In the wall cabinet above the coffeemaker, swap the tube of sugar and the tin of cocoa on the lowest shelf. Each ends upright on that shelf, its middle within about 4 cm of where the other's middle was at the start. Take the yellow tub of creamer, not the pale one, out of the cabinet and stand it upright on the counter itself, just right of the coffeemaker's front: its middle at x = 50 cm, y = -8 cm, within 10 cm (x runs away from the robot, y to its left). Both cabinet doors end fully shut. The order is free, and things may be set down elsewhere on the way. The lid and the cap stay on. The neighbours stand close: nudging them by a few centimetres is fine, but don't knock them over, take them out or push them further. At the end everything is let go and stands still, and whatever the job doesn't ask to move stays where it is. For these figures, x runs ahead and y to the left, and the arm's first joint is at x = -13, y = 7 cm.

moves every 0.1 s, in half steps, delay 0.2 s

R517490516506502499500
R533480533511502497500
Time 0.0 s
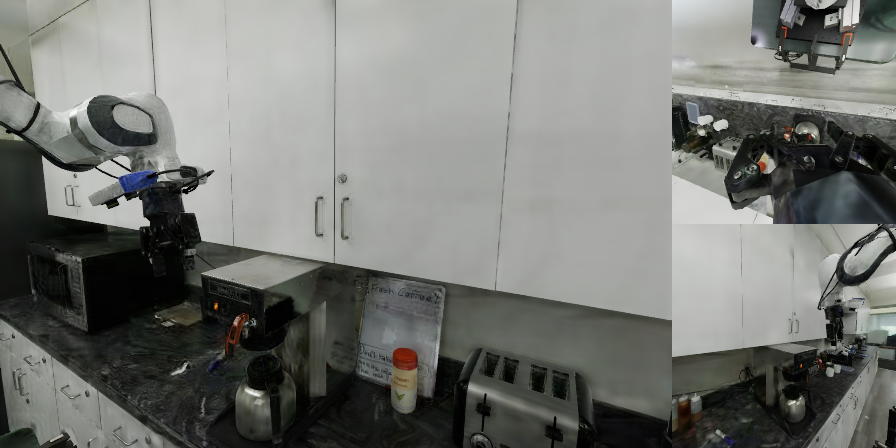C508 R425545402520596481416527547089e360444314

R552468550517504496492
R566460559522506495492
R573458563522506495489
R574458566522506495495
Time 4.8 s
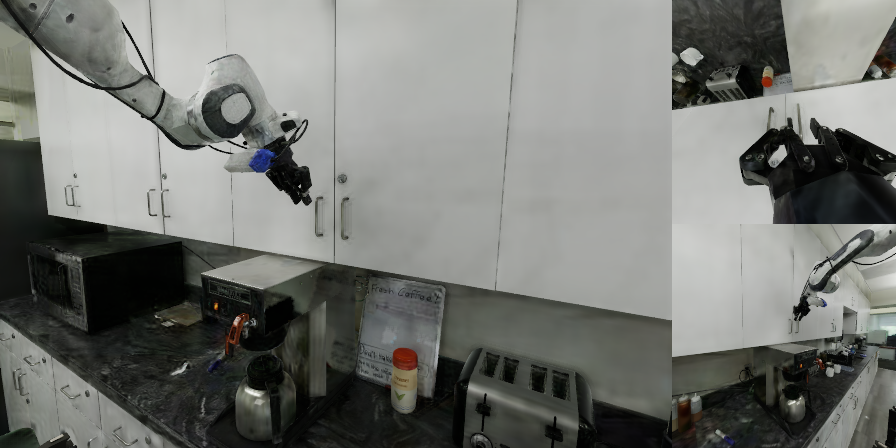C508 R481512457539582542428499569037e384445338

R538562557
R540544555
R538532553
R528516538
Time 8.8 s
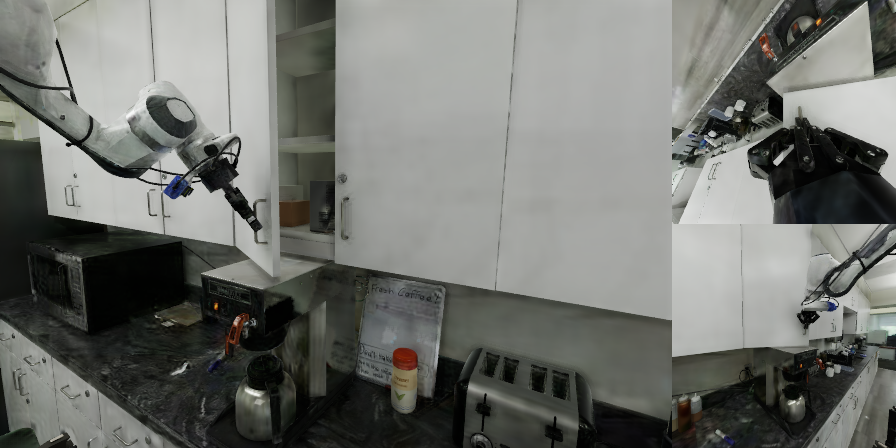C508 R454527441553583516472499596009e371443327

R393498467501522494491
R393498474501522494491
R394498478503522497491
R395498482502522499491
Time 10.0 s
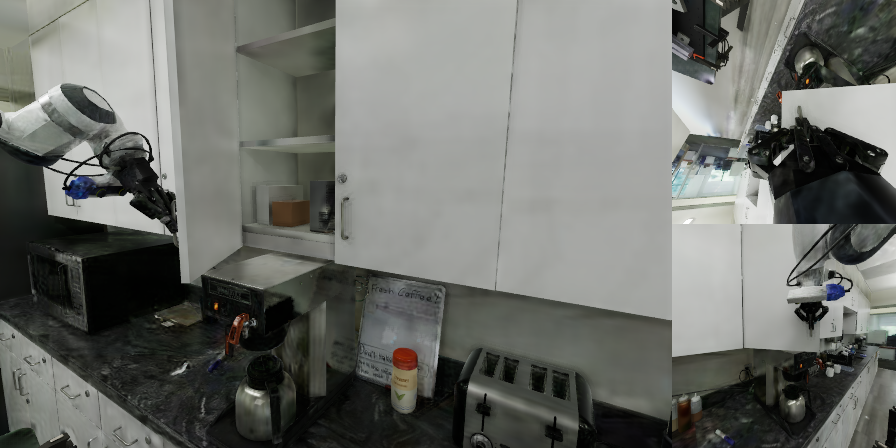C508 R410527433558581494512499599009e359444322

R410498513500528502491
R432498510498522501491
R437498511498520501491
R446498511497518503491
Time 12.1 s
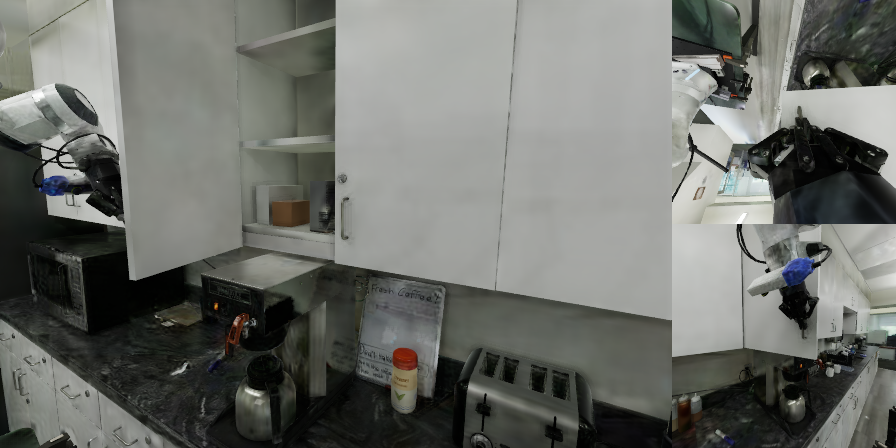C508 R384527440553582478541499591009e367445340

R493498494
R495498495
R498498493
R498498493
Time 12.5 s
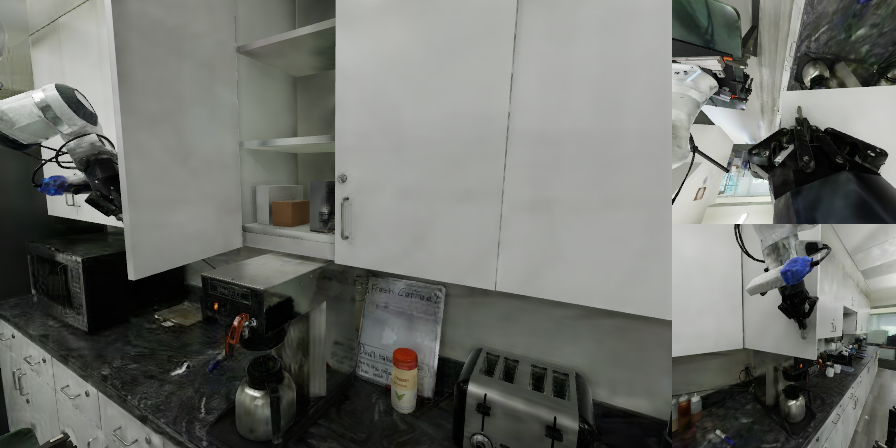C508 R383527441552582478541499591009e367445340

R498498493
R498498493
R500498492
R500498492
R500498492
R500498492
R500498492498500500529
R500498492498500500529
R499498494498500500527
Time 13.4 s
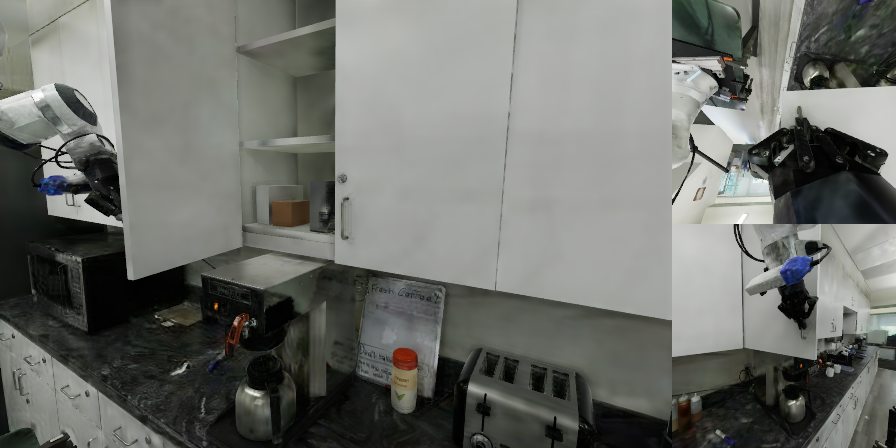C508 R383527441552582478541499591009e367445340

R504502501502500500518
R509504506502500499510
R511504507
R509506506
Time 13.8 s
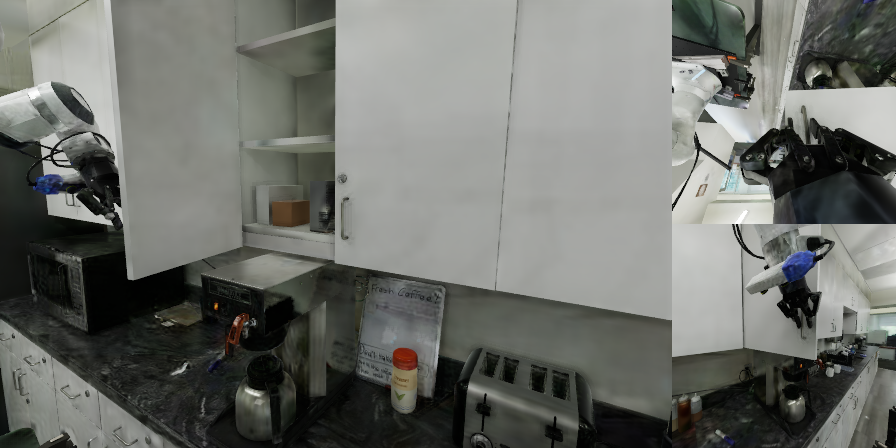C508 R381526439552582476541500591036e367445340

R507506506
R505506505
R504506507
R505506505
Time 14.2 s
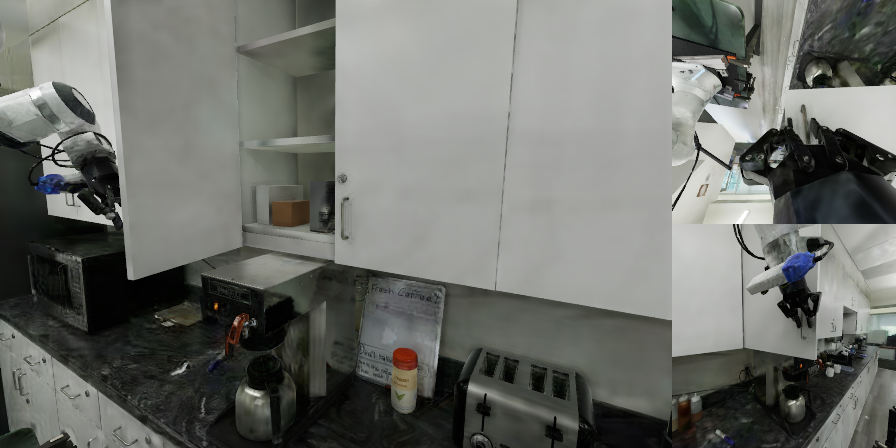C508 R382526439552582476542500591037e367445340

R505504505
R503504503
R478502513
R453500523
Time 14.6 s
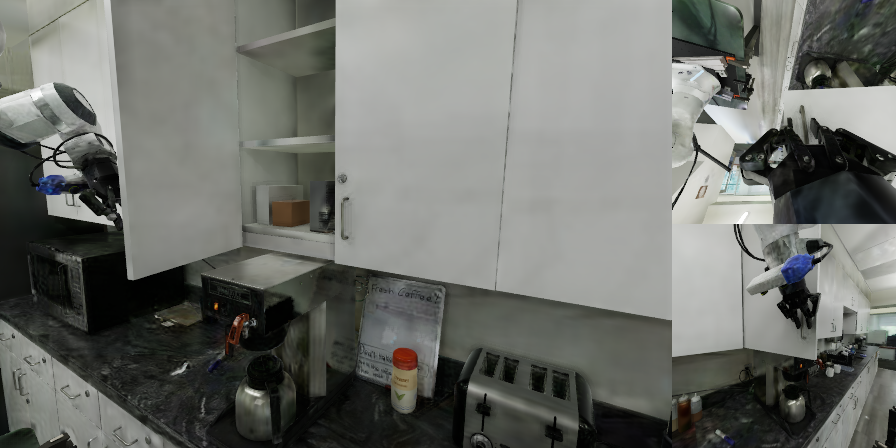C508 R382526439552582476542500591037e367445340

R425500529500496500500
R409498533499496504500
R431498497498488508500
R460498461497480512500
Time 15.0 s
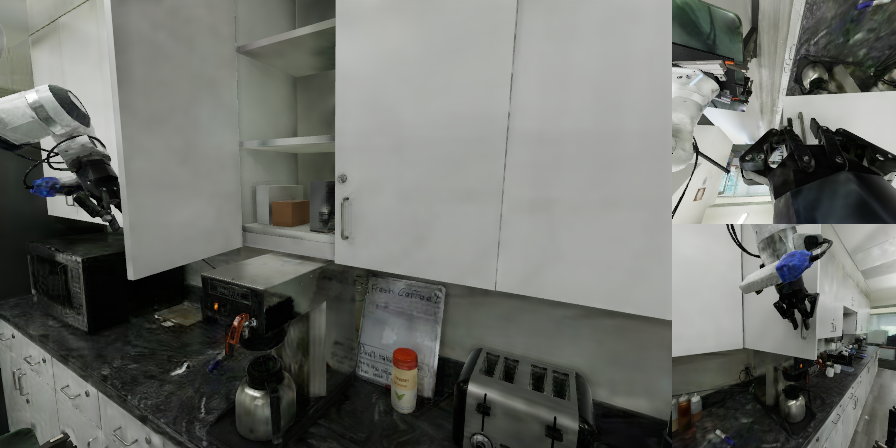C508 R377527442553582479540498592037e367445342

R491500428496474516500
R509498403498470518500
R523494388502468517500
R529492382504466517500
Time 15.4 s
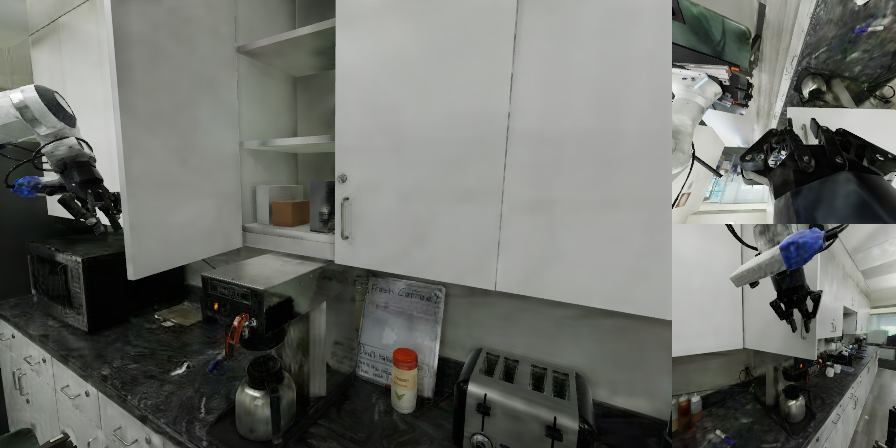C508 R369529440549585482532501595037e364445338

R526494379504464517500
R522498378506464518500
R521502382505464520500
R520504385505464520500
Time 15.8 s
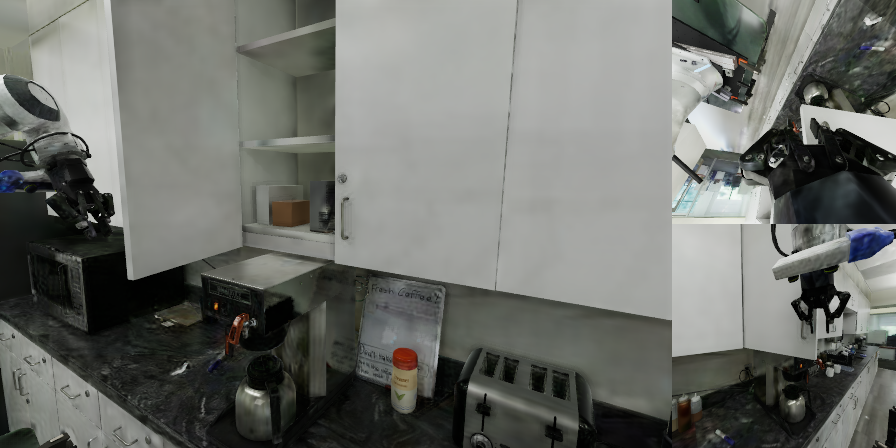C508 R373530426544589489517503598037e356445316

R525504391505464522500
R528506396505464522500
R538506406505464522500
R545506416505466522500
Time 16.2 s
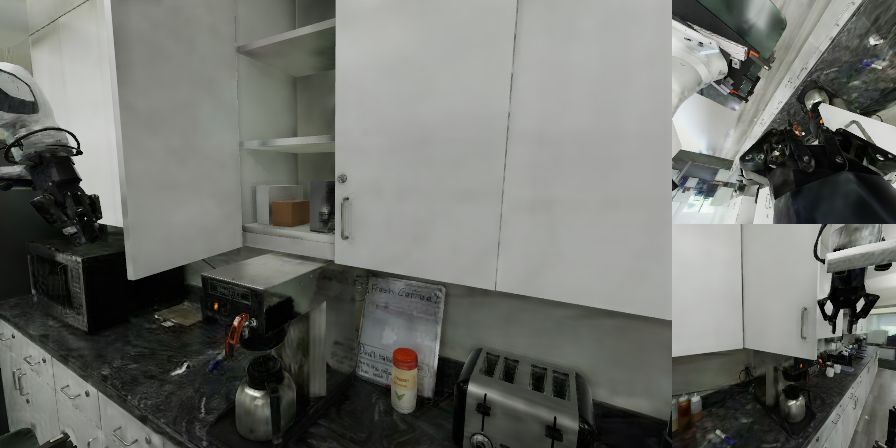C508 R378530412539592495503503600037e353450297

R558504434505468520500
R564504448506472518500
R574500469505476514500
R582498483502480509500
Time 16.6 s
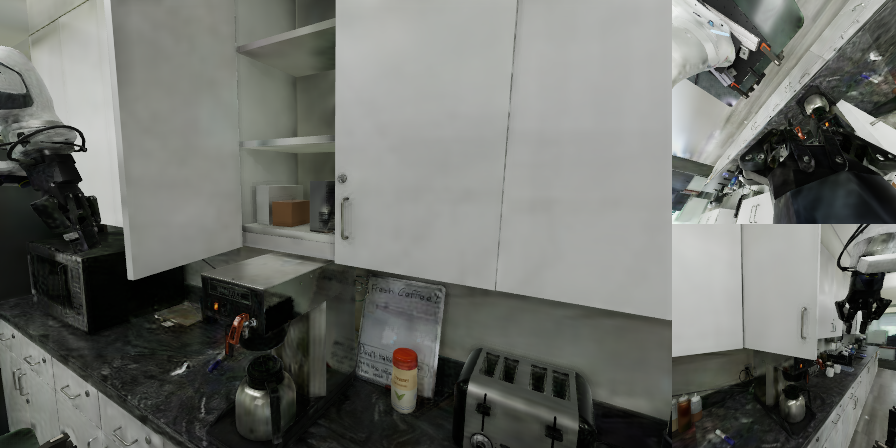C508 R388531399531595502488502599037e354458279

R589496497501486504500
R595494509499488504500
R595494515498490501500
R598494520496492501500
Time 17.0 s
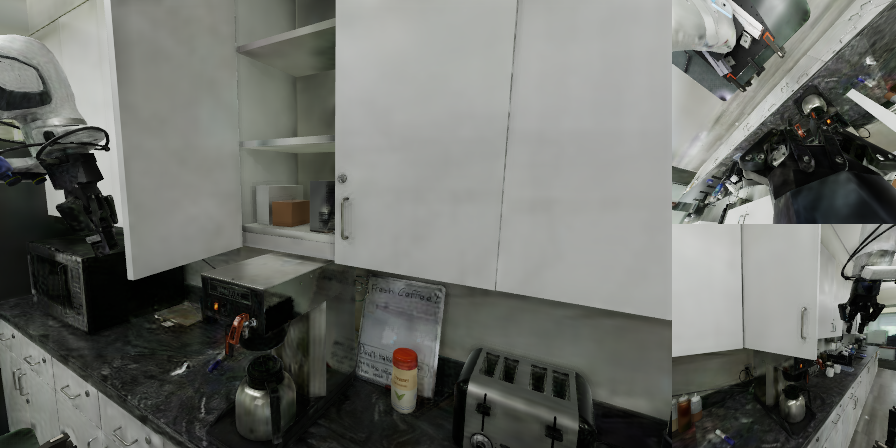C508 R400530396526596507481498598037e355460275

R600492523496492501500
R600490527494494501500
R602488527493494502500
R604488528493494502500
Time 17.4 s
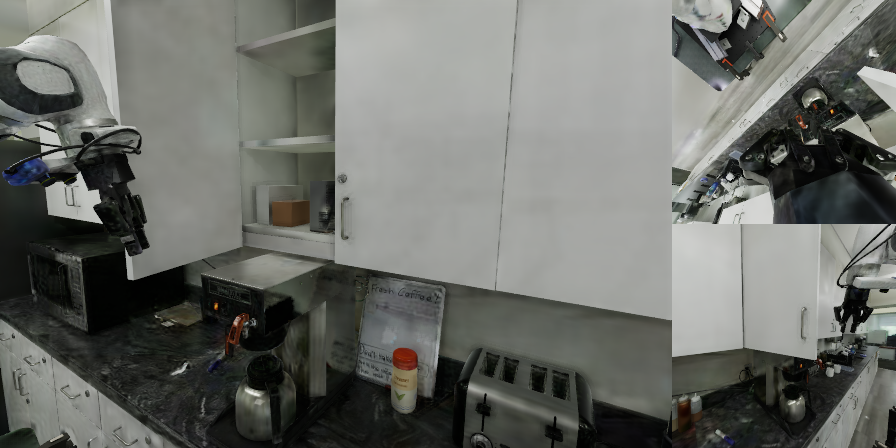C508 R414530398526596509478497598037e355457280

R606488530493492502500
R606490528496492501500
R606490528494492501500
R606490528494494501500
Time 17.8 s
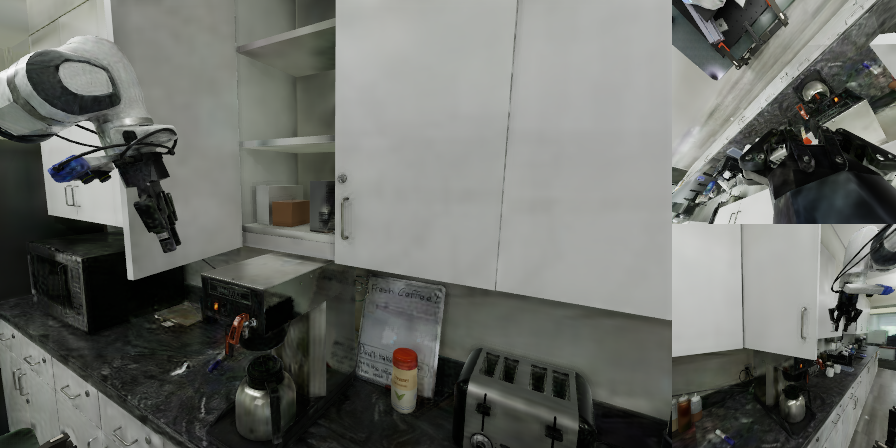C508 R427529401525596509477497597037e358452288

R606490528494494501500
R608490529494494501500
R610492529494492499500
R612492532494492499500
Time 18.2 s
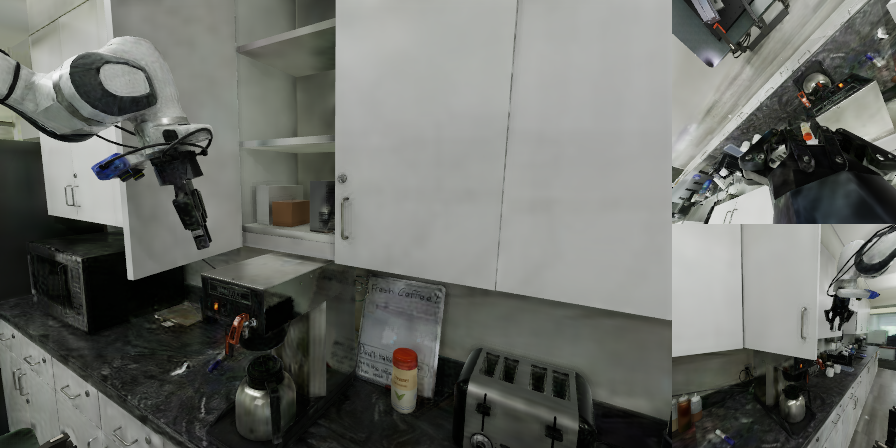C508 R440529403525596509476497597037e362448296

R608492537497490497500
R607492541497488497500
R603494548498484493500
R602494554499480494500
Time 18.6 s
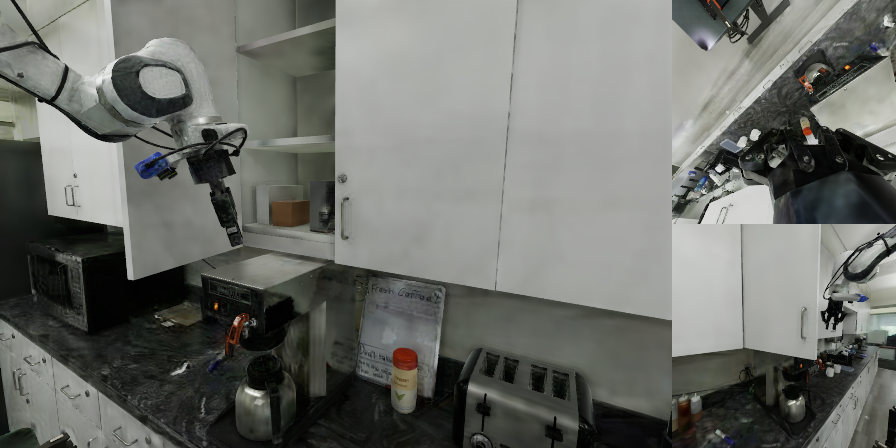C508 R454528407526596510474497596037e368445304

R596496563500478492500
R590498570502474490500
R581498580505472489500
R573500586507468487500
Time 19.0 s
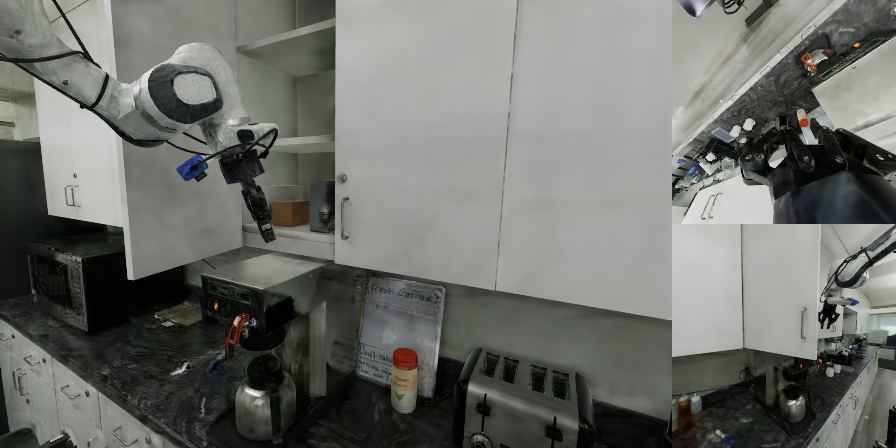C508 R468527412530595513467497594037e374443313

R566500592508466485500
R561500595508464485500
R558500597508462483500
R558498599509462482500
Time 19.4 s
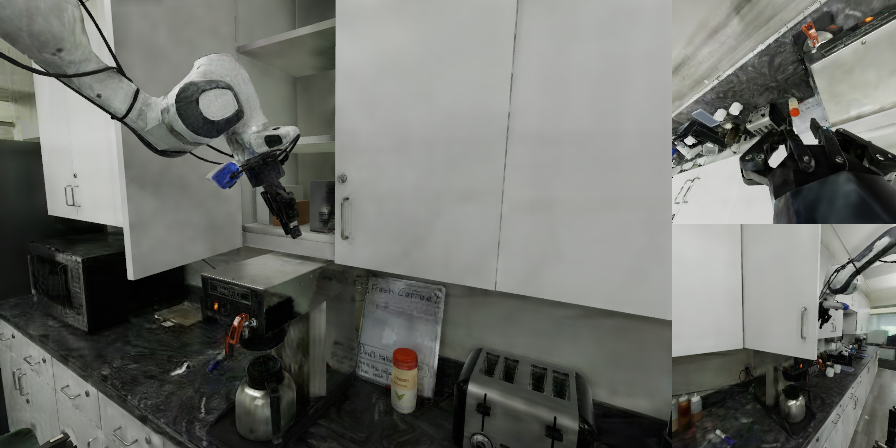C508 R480527424535591523452496588037e380443323

R560500597508464483500
R562500598506466483500
R565500596505472487500
R567500595503476488500
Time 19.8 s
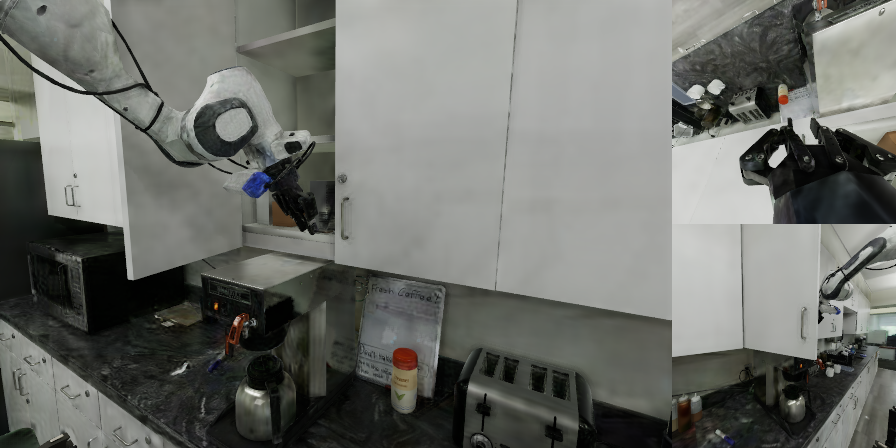C508 R488526436538586535437496578037e384444332

R552500575502482492500
R551500570499488494500
R546498563499492496500
R543498560499492498500
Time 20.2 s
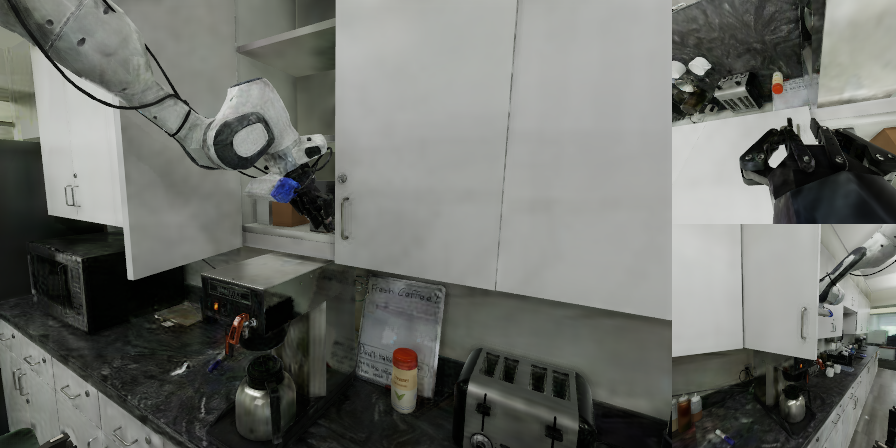C508 R496527446539582541430498571037e389447342

R537498552499494498500
R532500545498494500500
R527502542
R522502536498494501500
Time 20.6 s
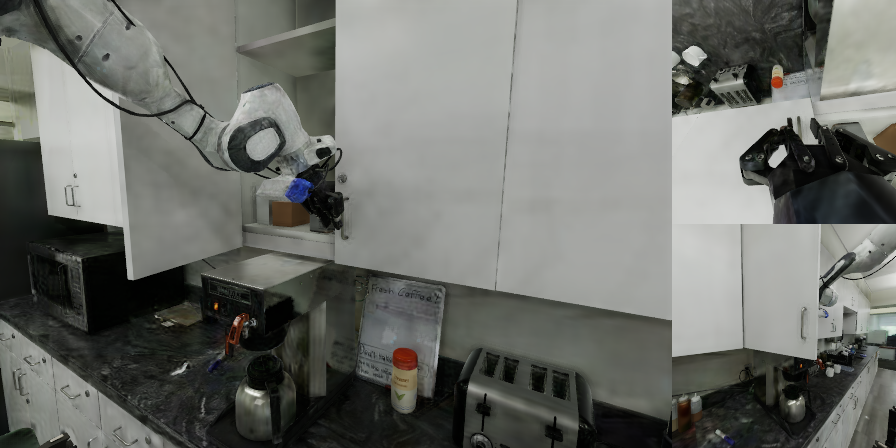C508 R501526452540581542429499570037e392449348

R516502535497494503500
R515502532497494503500
R513502532497494503500
R513502532497494503500
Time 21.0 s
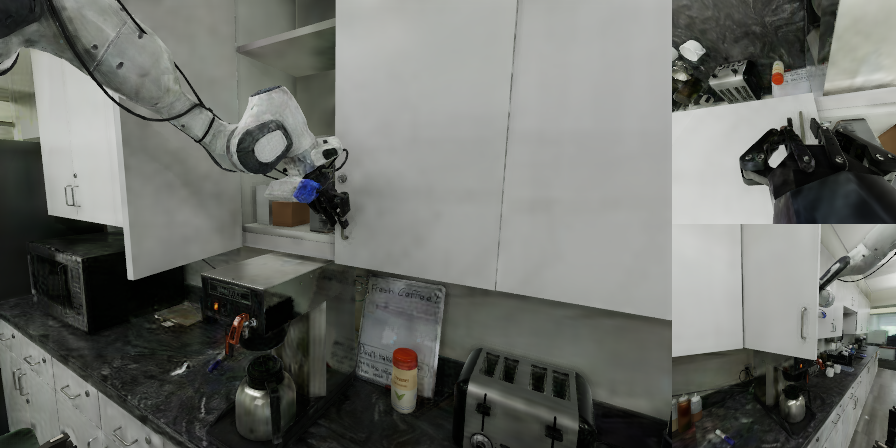C508 R505526455541581542429500570037e394451351

R508502527497494505500
R502504523497494505500
R499502520499494506500
R498502518499494504500
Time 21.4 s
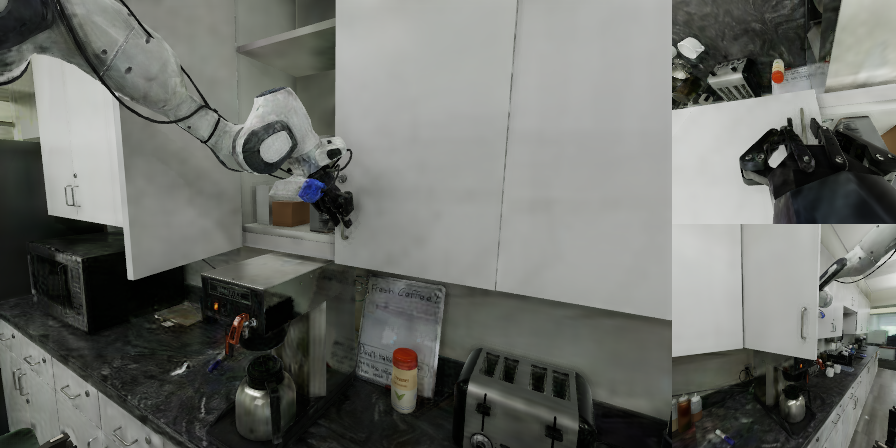C508 R506526457541581542429500570037e395452353

R496502516497494503500
R494502515497494503500
R497502514
R500502510
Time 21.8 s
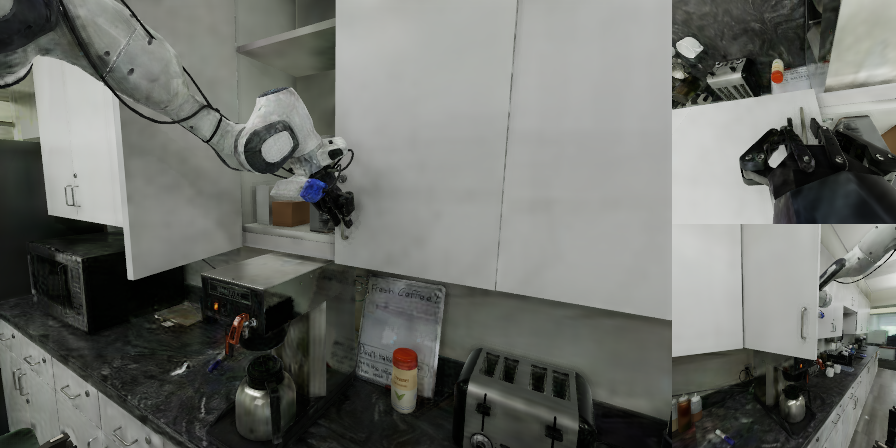C508 R507526458540581542428500569037e396453354

R501502504
hold
hold
hold
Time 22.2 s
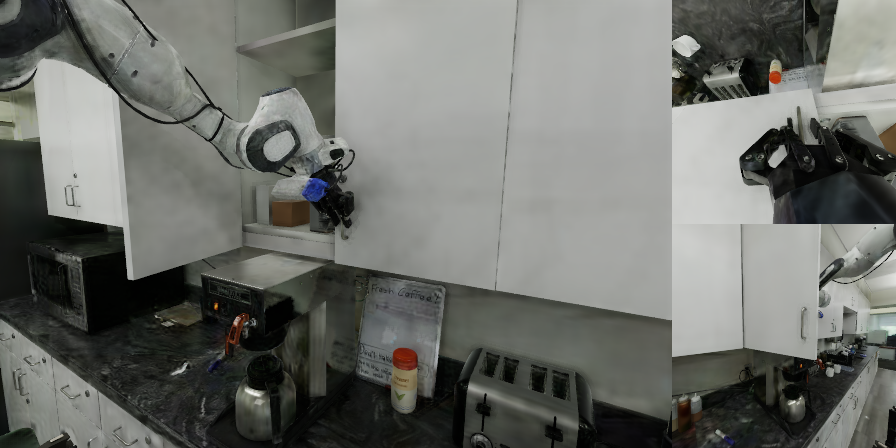C508 R507527459539582542427499568037e396453355

hold
hold
R498498500500502500463
R498498500500502500463
R498498500500502500466
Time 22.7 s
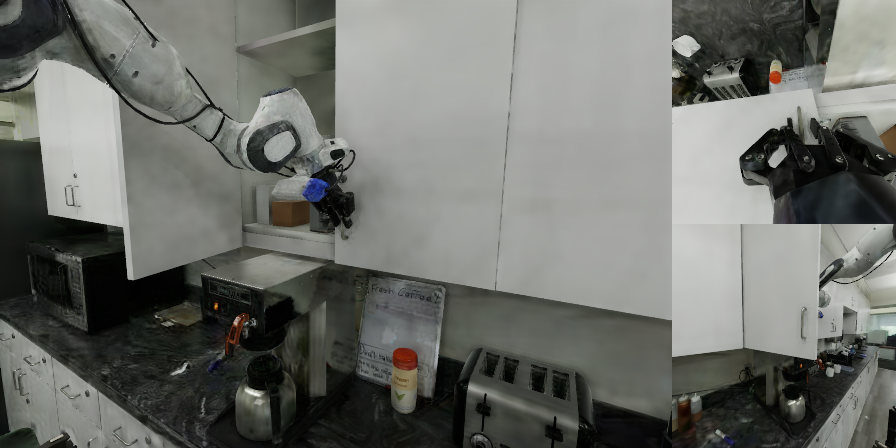C508 R507527459539582542427499568036e396453355

R498498500500502500475
R498498500500502500484
R496498501500500500491
R496498501500500500491
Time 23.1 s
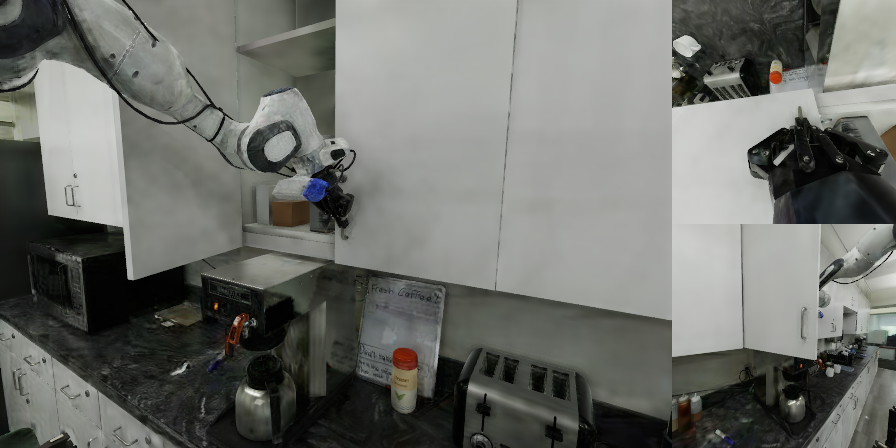C508 R507527459539582542427499568009e396453355

R496498501500500500491
R496498501
R496498501
R496498501
R496498501
R490498489500498500491
R483500475500494500491
R473500452500490500491
R462500429502484500491
R455500407502478500491
R454500394502476500491
R456500386504476501491
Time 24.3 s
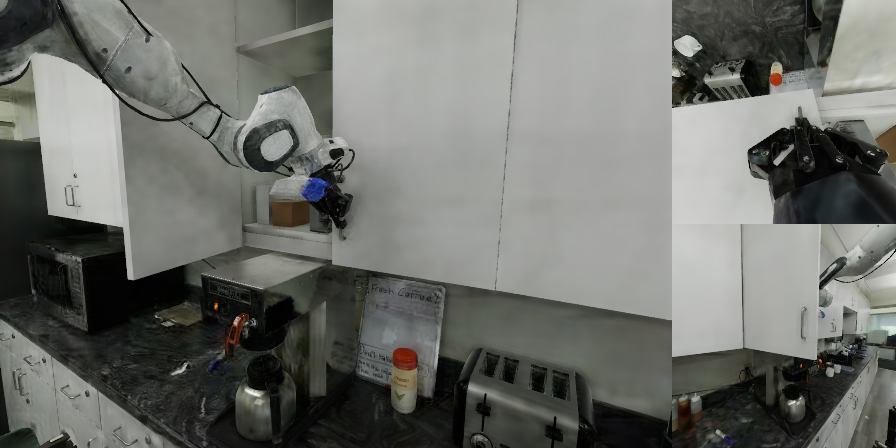C508 R505527455537582543424500565009e395452352

R461498383504478501491
R465498382504478499491
R472498382502478499491
R476498381502478499491
